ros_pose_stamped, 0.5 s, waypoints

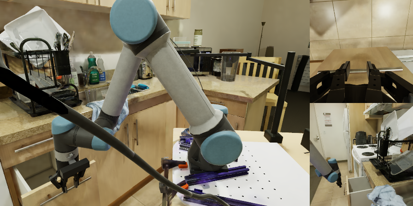R 531 104 -170, 12 -11 -99, 65 76 0, 33. Camera 150 680 370, 8 -95 -31, -100 -9 0
pose: {position: {x: 0.5307, y: 0.1040, z: -0.1702}, orientation: {x: 0.347, y: 0.934, z: -0.030, w: 0.078}}
gripper: {position: 0.0326}

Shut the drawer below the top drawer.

pose: {position: {x: 0.5382, y: 0.0978, z: -0.2222}, orientation: {x: 0.311, y: 0.945, z: -0.034, w: 0.094}}
gripper: {position: 0.0327}
